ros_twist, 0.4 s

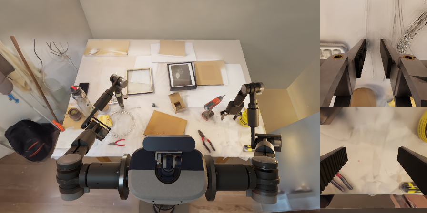R 456 -426 106, -3 0 -100, -1 -100 0, 75. L 611 331 19, 0 2 -100, -97 -23 0, 22. Camera -165 15 1293, 52 2 -85, 1 -100 -1

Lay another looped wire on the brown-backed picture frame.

right_twist: {linear: {x: 0.000, y: 0.000, z: 0.000}, angular: {x: 0.00, y: 0.00, z: 0.00}}
right_gripper: {position: 0.075}
left_twist: {linear: {x: 0.005, y: 0.001, z: -0.005}, angular: {x: 0.00, y: 0.00, z: 0.00}}
left_gripper: {position: 0.024}
